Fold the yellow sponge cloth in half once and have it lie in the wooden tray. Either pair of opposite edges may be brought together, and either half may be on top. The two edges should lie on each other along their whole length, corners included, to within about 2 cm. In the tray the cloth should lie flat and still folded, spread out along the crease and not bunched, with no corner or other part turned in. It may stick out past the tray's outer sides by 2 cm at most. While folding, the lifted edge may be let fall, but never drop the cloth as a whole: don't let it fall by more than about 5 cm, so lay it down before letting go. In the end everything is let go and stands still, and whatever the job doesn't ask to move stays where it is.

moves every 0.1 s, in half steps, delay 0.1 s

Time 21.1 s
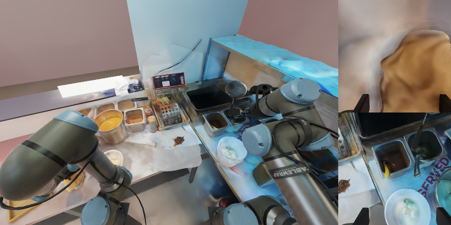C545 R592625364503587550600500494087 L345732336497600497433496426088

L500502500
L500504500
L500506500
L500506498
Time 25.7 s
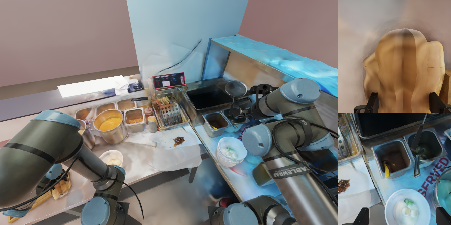C545 R592625364503587550600500494087 L325731320500600500425500434066

hold
hold
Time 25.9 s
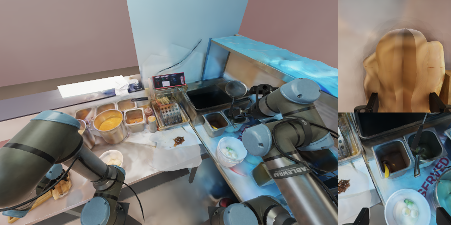C545 R592625364503587550600500494087 L325731320500600500425500434066

hold
hold
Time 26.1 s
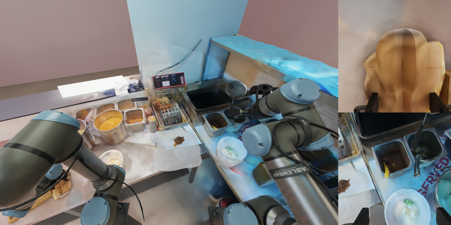C545 R592625364503587550600500494087 L325731320500600500425500434066

hold
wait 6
L500498500500500500489
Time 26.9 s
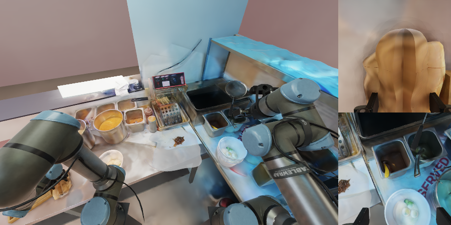C545 R592625364503587550600500494087 L326731320500600500425500434066

L500496500500500500489
L500494500500500500477
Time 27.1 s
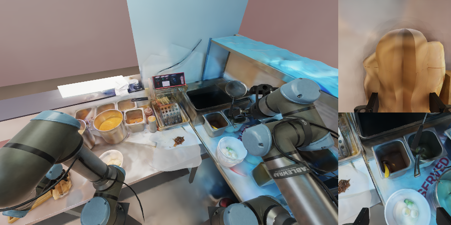C545 R592625364503587550600500494087 L326731320500600500425500434061

L498494500500500500487
L498494500500500500476
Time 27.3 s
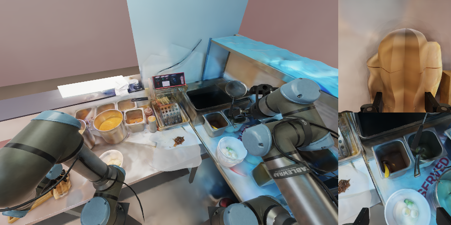C545 R592625364503587550600500494087 L326730320500600500425500434044

L498496500500500500487
L498496500500500500475
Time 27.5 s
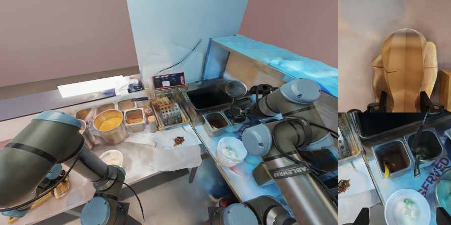C545 R592625364503587550600500494087 L326730320500600500425500434032

L496496500500500500485
L496496500500500502470
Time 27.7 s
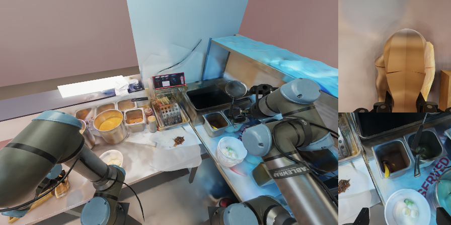C545 R592625364503587550600500494087 L326730320500600500425500434024

L498496500500500502476
L498498498500500502476
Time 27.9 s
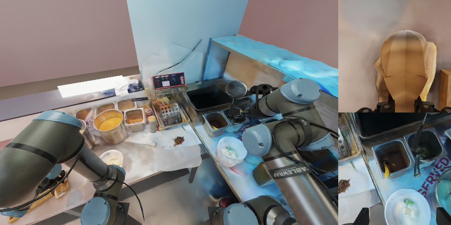C545 R592625364503587550600500494087 L326730320500600500425500434024

L498498498500500500476
L498500498
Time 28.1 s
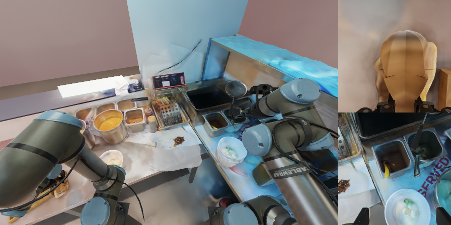C545 R592625364503587550600500494087 L326729320500600500425500434024

hold
hold
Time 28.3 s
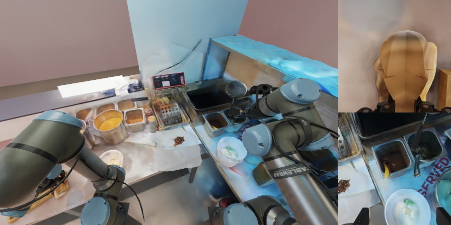C545 R592625364503587550600500494087 L326729320500600500425500434024

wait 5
L500480500500496500490
L500462500
